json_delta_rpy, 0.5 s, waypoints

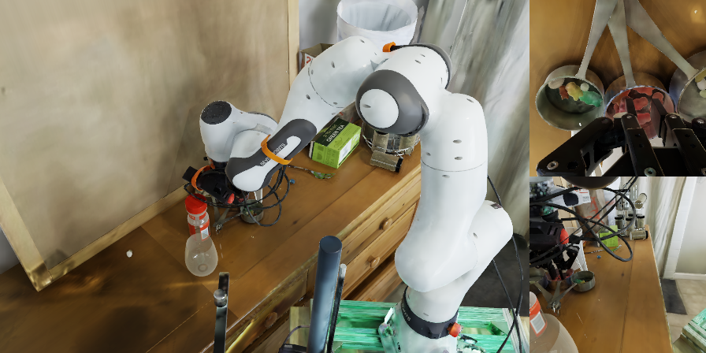R 335 464 33, 21 -4 -98, 53 84 8, 22. Camera -651 330 1091, 71 3 -71, 5 -100 0

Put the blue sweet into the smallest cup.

{"arm": {"position": {"x": -10.9, "y": -15.5, "z": 101.5}, "rotation": {"roll": 1.4, "pitch": 4.6, "yaw": -5.6}, "grip": 0.24}}
